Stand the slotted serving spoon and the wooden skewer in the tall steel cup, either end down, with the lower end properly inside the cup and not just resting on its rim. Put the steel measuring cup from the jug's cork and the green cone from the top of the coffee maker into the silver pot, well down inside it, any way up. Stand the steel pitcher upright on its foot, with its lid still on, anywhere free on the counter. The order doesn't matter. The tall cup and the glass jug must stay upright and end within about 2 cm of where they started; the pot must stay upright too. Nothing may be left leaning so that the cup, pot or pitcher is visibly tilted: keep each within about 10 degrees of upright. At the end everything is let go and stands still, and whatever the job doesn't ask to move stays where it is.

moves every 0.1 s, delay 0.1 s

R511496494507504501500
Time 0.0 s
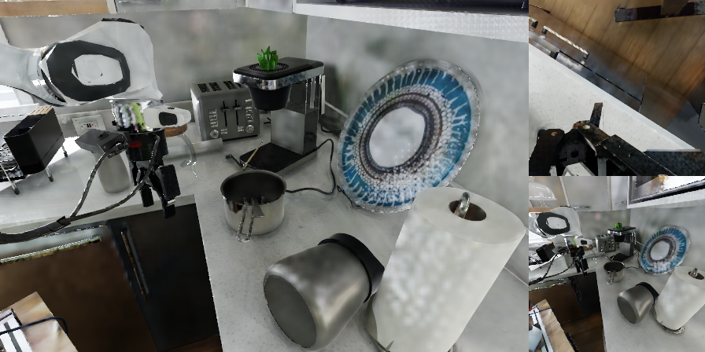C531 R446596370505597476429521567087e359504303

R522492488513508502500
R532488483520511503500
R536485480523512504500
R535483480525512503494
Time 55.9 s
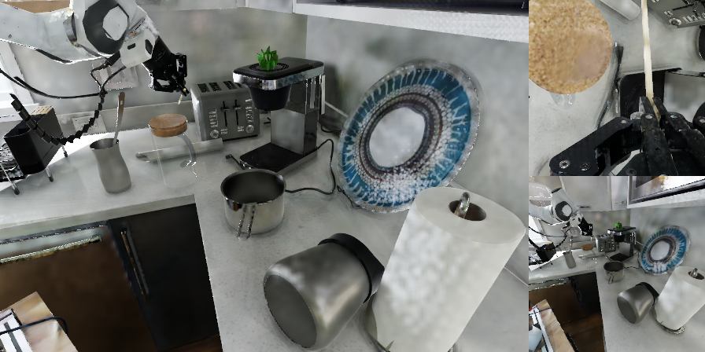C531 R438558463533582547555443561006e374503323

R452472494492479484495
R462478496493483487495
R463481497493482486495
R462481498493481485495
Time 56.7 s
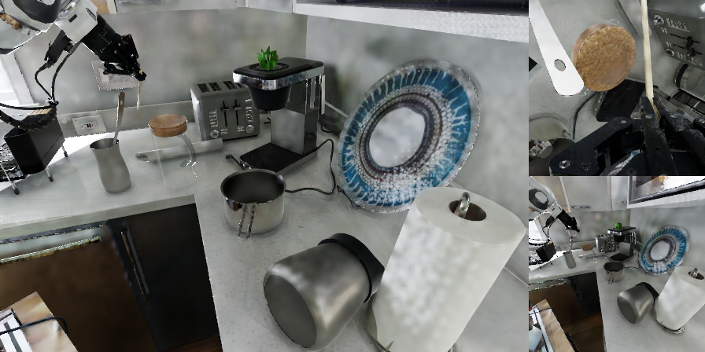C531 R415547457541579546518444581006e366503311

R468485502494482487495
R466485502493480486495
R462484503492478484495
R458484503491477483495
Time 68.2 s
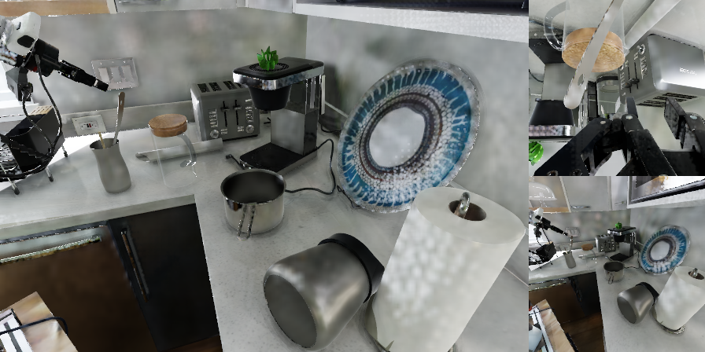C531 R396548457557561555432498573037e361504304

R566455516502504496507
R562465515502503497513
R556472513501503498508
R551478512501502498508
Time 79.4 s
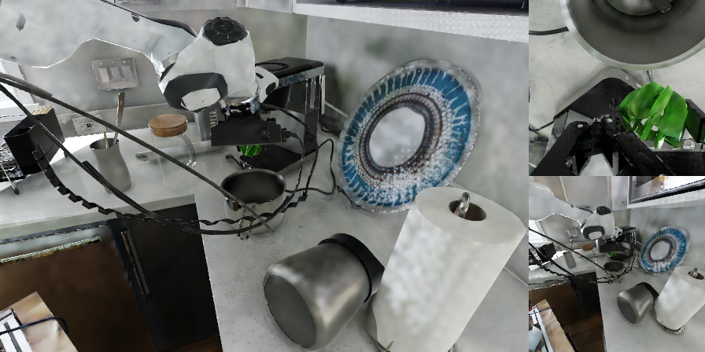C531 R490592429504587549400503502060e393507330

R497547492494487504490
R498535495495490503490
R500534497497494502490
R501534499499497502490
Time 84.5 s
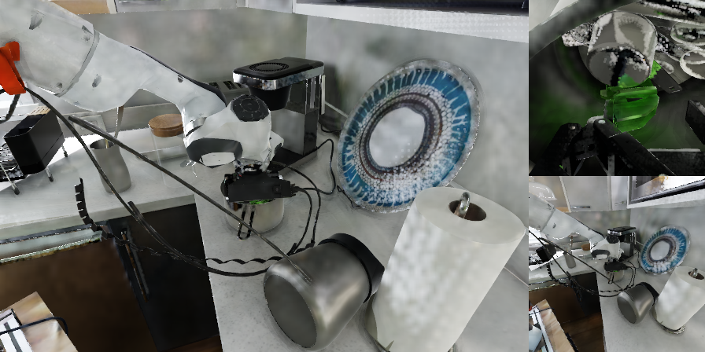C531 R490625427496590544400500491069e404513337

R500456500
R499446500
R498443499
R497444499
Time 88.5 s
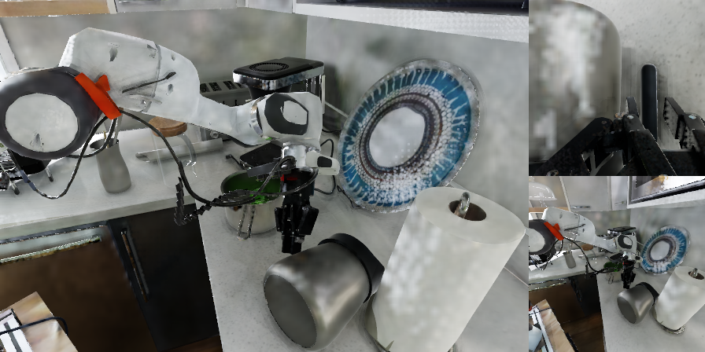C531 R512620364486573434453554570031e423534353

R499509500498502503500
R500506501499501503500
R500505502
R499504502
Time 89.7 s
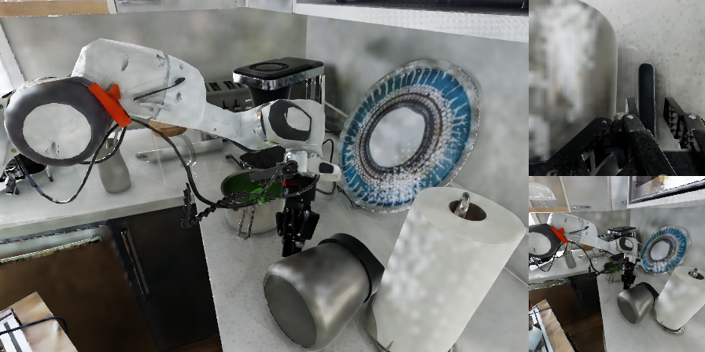C531 R512622365484572432452555569031e425538355

hold
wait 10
R498505495
R497511490
R496516485500501499500
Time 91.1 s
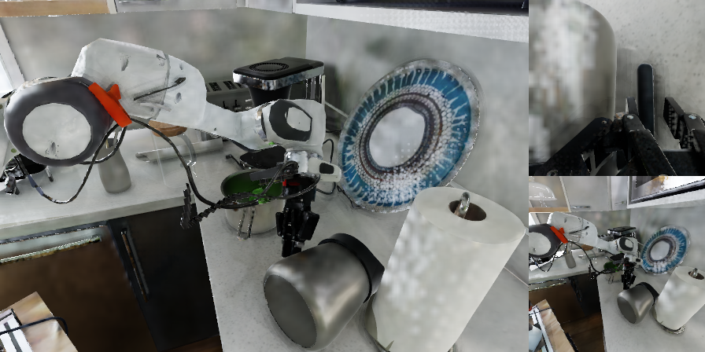C531 R512623364483572432452554569031e425538354

R497520483
R497521483
R497519484500501498500
R498514488500501497500
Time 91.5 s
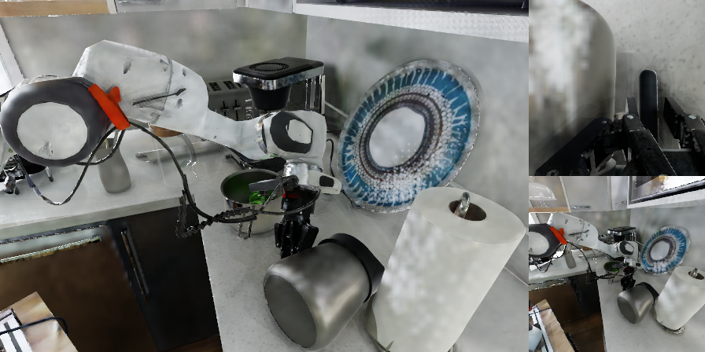C531 R511629359481571433452553570031e425537353

R500508493500501497500
R501504496500501496500
R502502498500501496500
R503502498500501496500
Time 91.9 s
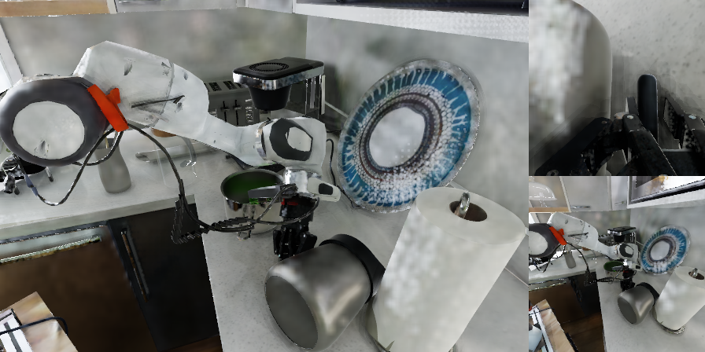C531 R510630358481571433452553570031e425536352

R503502498500501497500
R503502498500501497500
R503502498500500497470
R503502499500500498470
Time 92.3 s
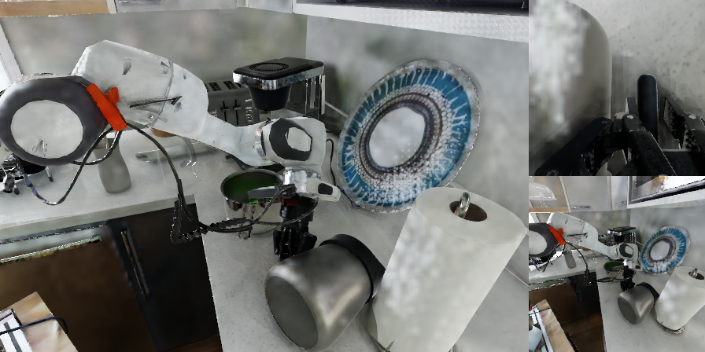C531 R510631358482572433453554570028e425536352

R502501499500500499472
R501500500499500499482
R500500500499499499482
R500500500499499500482
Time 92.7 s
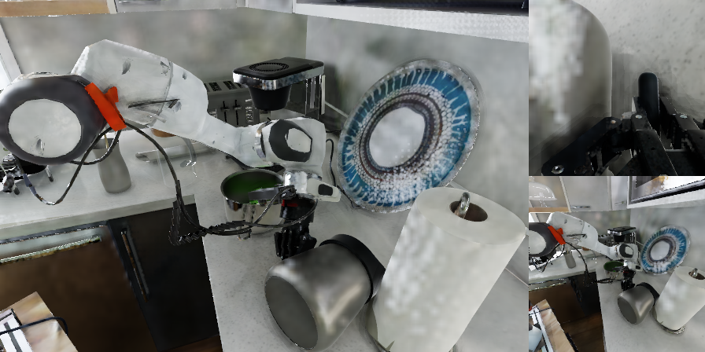C531 R510631357482572433454554571019e424535352

R500499500
hold
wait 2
R499498502
R498496504
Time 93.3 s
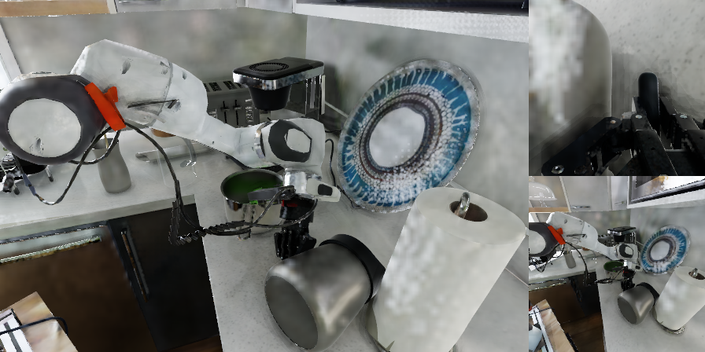C531 R510631357483572433454554570019e424535352

R496495507
R494495510
R494494510
R493494511
R492493511
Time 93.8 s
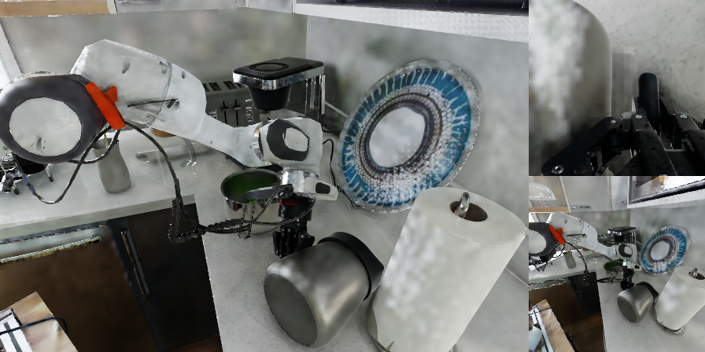C531 R510631359484572432453555569019e424535353

R492493511
R492493509
R493493507
R494493505
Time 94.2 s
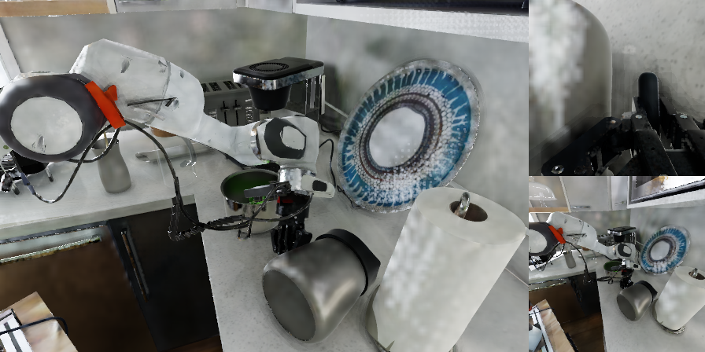C531 R509631361484572432452555569019e423535353

R495493504
R495493504
R495493503
R496493503
R498494502
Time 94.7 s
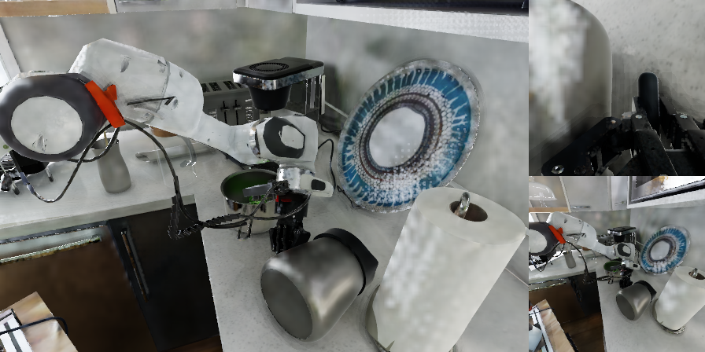C531 R507631362483572432453554569019e423535354

R500495501
R502496499
R503497499
R503498498
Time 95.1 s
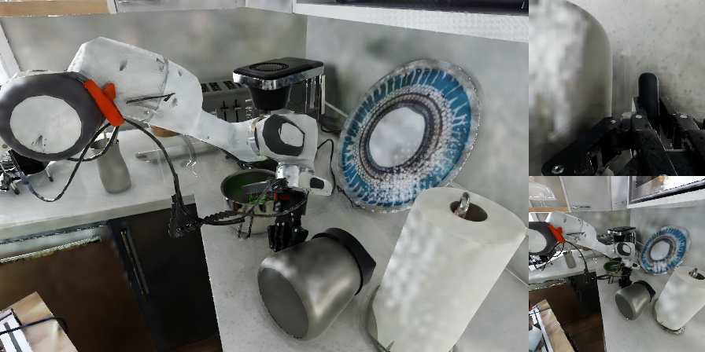C531 R507630362482572433453554570019e423535353

R503498498
R502499498
R502500498
hold
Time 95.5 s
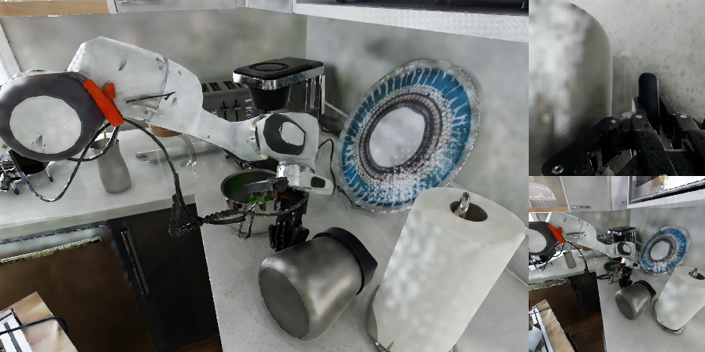C531 R507629362482572433454554570019e423535353

hold
hold
hold
R501500500500500499514
R501500500500500499512
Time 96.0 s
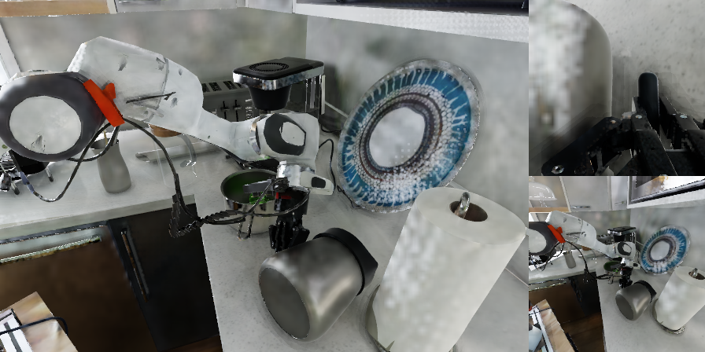C531 R507629362482572433454554570019e423535353

R501500500500500499512
R500503501501499500511
R498507501
R498509501
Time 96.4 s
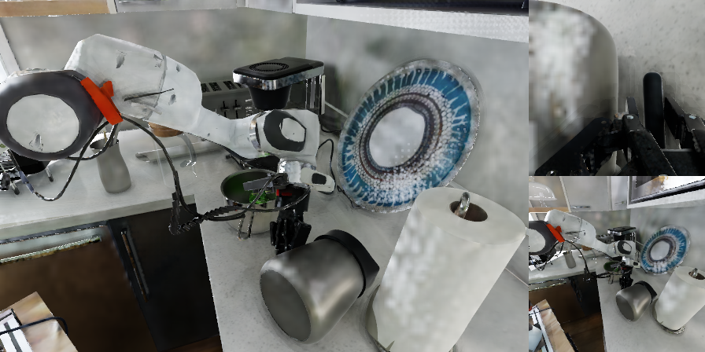C531 R508627362483572433455555570031e423534353

R498509501
R498509501
R500507501
R501505501
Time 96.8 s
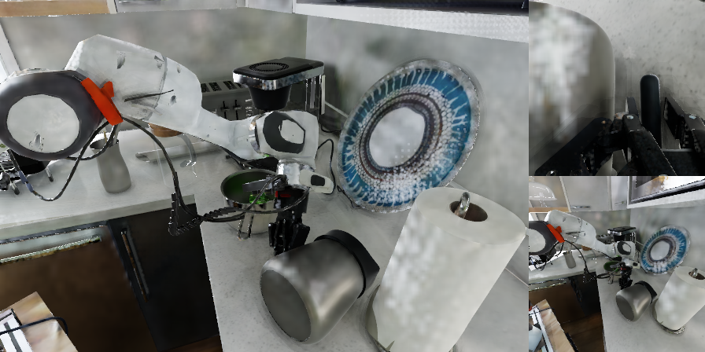C531 R507629362483572432454555570031e423534353

R502503501
R501502501
R504501499
R506501497500501501500
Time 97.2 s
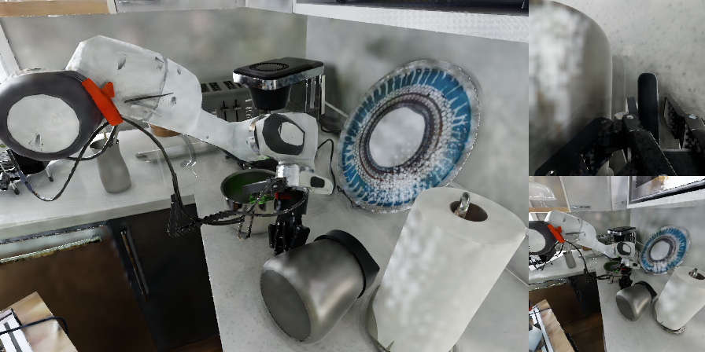C531 R508629362483572433454555570031e423534353

R507502496
R506504495
R505505494
R505505495
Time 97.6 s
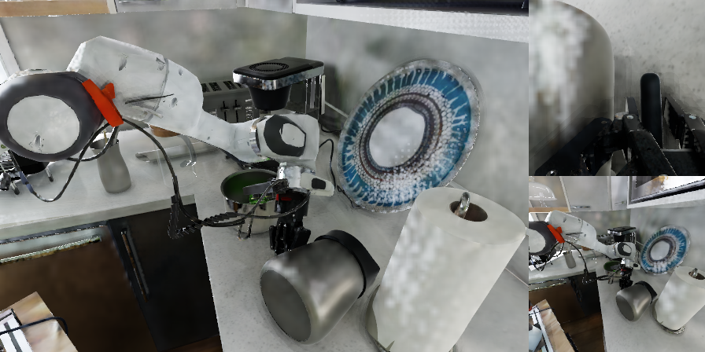C531 R508630361483572433454555570031e423535353

R505504496
R504503496
R504502497
R504502497
R504502497
R504502497
R504502497500501500470
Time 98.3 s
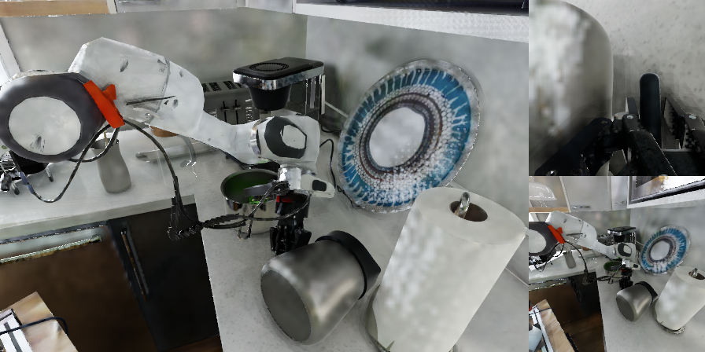C531 R508630360483572433454554570031e424535353

R503502498500501500470
R502502500500501500472
R501500503500500500481
R500499504500500500481
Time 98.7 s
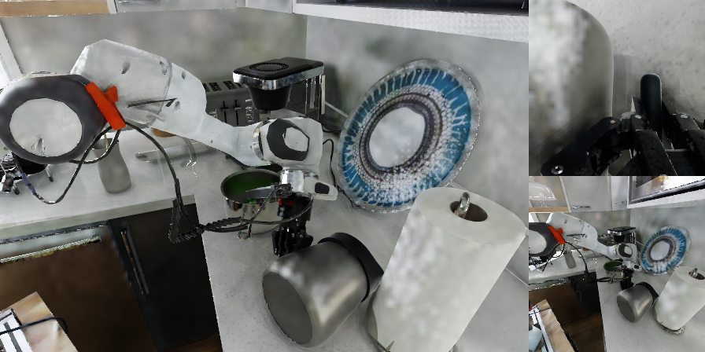C531 R509631359482572433455555570020e424536353

R500499504500500500481
R499499503
R499499503
R498499503
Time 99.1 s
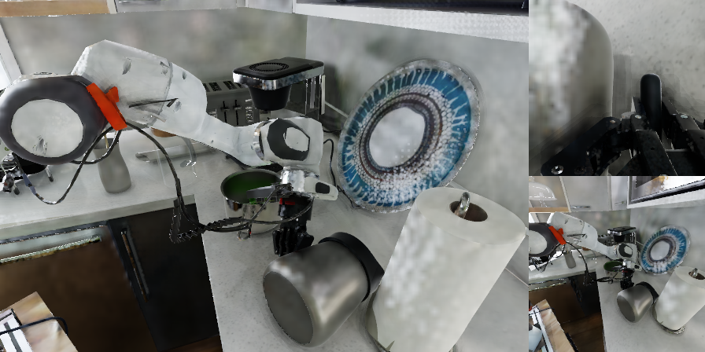C531 R509631359482572433455555570020e424536353

R498499502
R498499502
R498499502
R498499501
R498499501
R498499500
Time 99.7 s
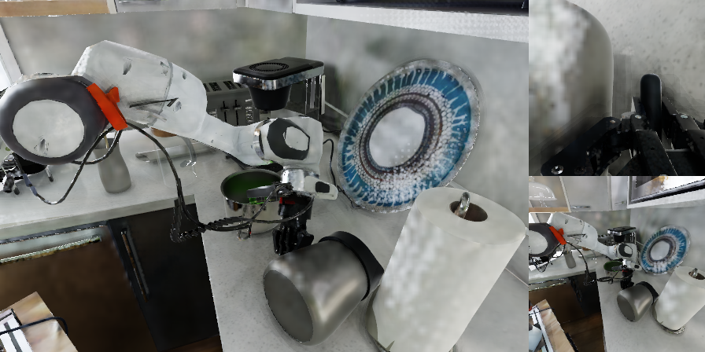C531 R509631360482572433454554570020e424536353

hold
R498499499
R499499499
R499499499
R499499499
R499499499
R499499499
R499499499
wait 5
R500486499502501497490
R500473499503501493490
R500461499506502486490
R501451498509503480490
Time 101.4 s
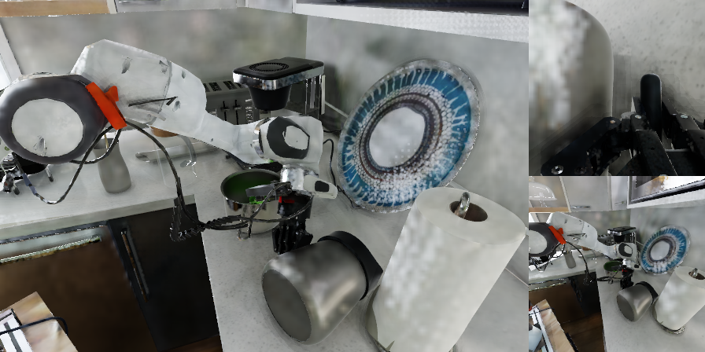C531 R510629361483574435457554572020e422533352

R499445496510503476490
R496443494511503474490
R493445492511502473490
R492449491510501473490
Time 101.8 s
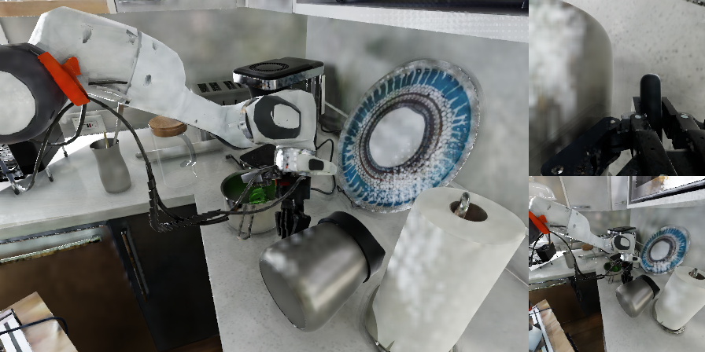C531 R511617362496583444472553580020e414523345

R492453490509500472490
R492456491509500472490
R492460491509499472490
R492463492509498472490
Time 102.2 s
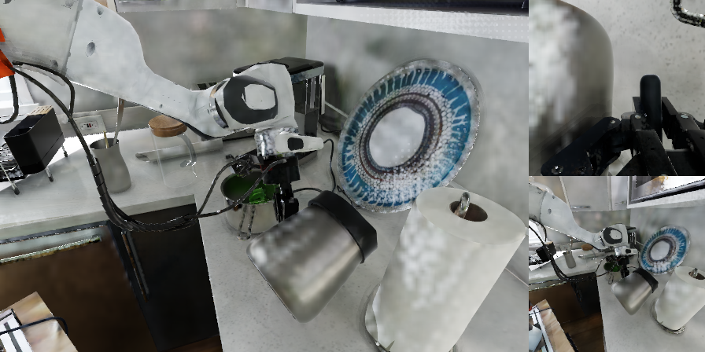C531 R511607361514587452488549586020e403512336

R492466492509498472490
R492469493509497471490
R493471492509498471490
R494472491509498472490
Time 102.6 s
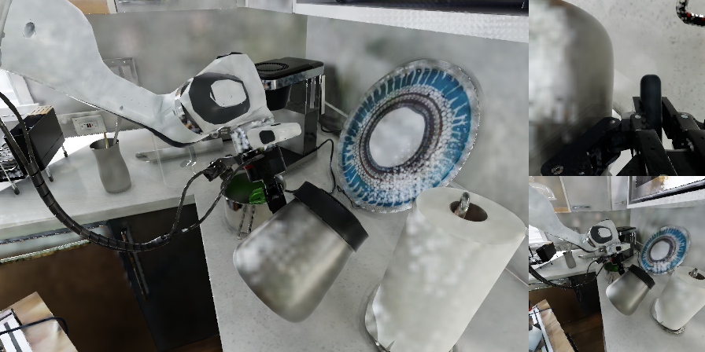C531 R510602359534584459502543590020e392507327

R496474490510499472490
R499475488510499473490
R501478485510499473490
R502480481510499474490
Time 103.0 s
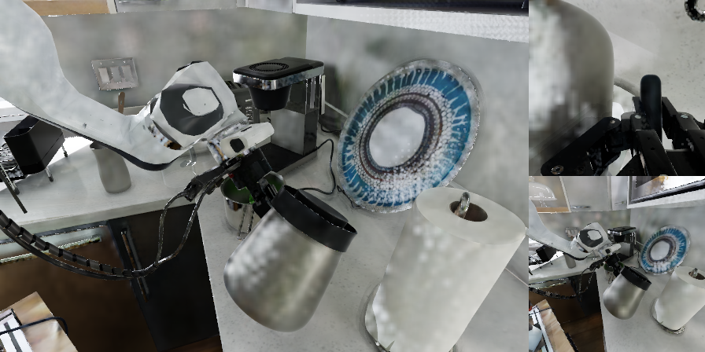C531 R511600356553577464516532593020e385504319

R501484476511500474490
R500487473512500475490
R498494470513499476490
R497500469514499477490
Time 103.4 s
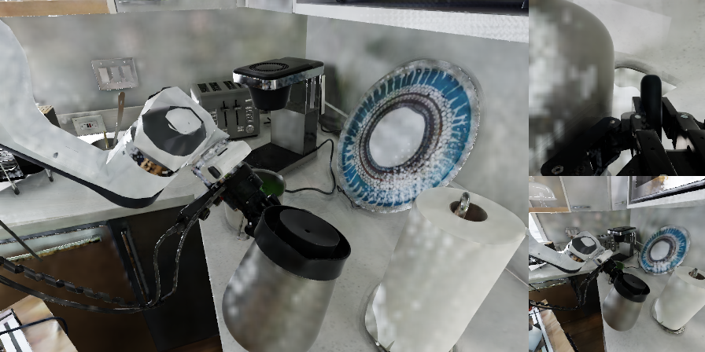C531 R513601347568566469528516595020e381503315

R496507476513498478490
R495510485510498480490
R495506496507497485490
R497505504504496489490
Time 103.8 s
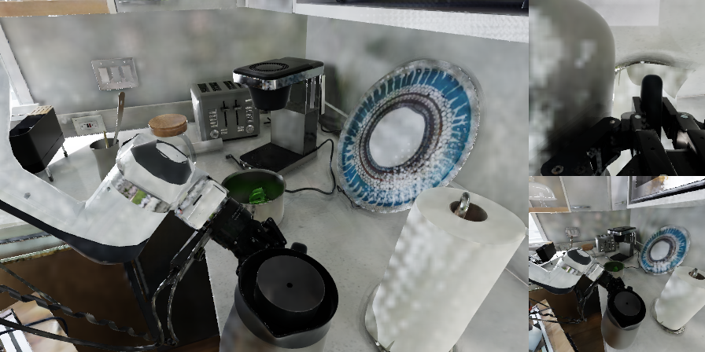C531 R511608338579556474533498594020e381503313

R501502507501495492490
R503501507499495494490
R504497506498495495490
R503497506498496496490
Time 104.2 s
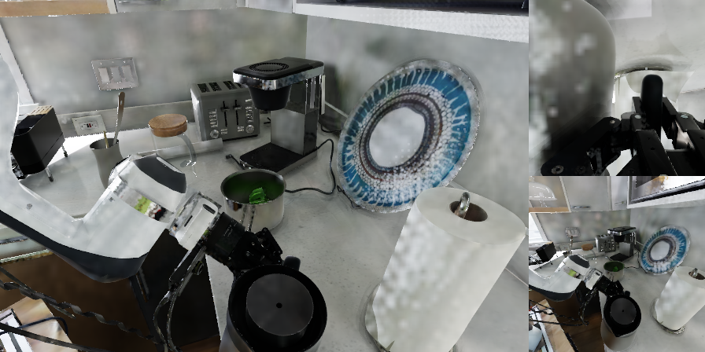C531 R511612338581553475533493594020e382503314

R502499507498496497490
R502502508497496498490
R501505508497495498490
R501506509497495499490
